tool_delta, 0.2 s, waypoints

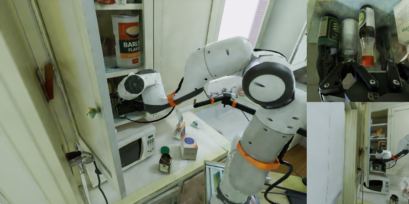R -182 425 778, -34 55 76, -92 0 -40, 55. Camera 940, 0 51 86, 100 0 0

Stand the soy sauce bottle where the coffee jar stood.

R489499511501497500501
